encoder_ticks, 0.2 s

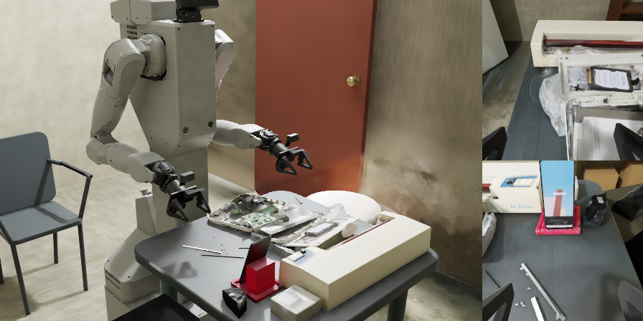R joints 32 -3 -3 125 -4 -27 1, 434 -250 146, 92 0 -40, -1 -100 -1, 89. L joints -31 4 3 -127 4 26 -1, 450 243 177, 94 0 -33, 0 -100 -1, 89. Camera 1668 -1191 894, -69 64 -34, 68 74 0
2412,2015,2014,3473,2000,1744,2061,89,1700,2089,2080,604,2095,2343,2042,89

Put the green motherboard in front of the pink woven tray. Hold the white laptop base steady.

2406,2003,2026,3472,2011,1730,2069,56,1696,2084,2080,601,2098,2351,2040,49
